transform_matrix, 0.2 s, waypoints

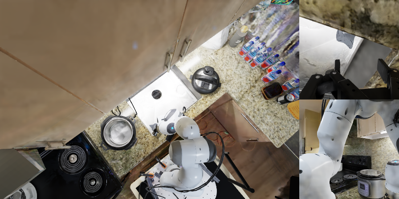R 356 -125 167, 24 11 -97, -31 95 3, 60. Camera 300 -9 1690, 17 -14 -98, -64 -77 0
matrix: -0.919 -0.315 0.238 0.356 -0.297 0.949 0.108 -0.125 -0.260 0.028 -0.965 0.167; gripper: 0.060

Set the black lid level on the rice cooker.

matrix: -0.908 -0.316 0.276 0.365 -0.303 0.949 0.089 -0.125 -0.290 -0.003 -0.957 0.189
